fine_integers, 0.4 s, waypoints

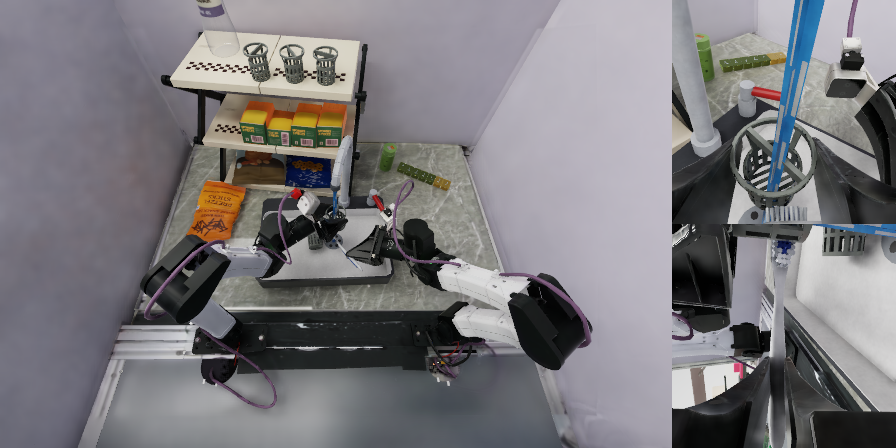R 199 -35 146, 37 89 -28, 11 -34 -94, 12. L 301 0 188, 52 -85 12, -85 -50 13, 57. Camera -131 33 864, 51 -3 -86, -3 -100 2
19861,-3514,14560,-18685,1524,-4315,1236,30096,-20,18825,15100,-7180,15779,5696

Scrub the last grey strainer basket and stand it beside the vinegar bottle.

22225,-1869,15211,-18603,1393,-4155,0,30095,-20,18819,15113,-7186,15762,1594
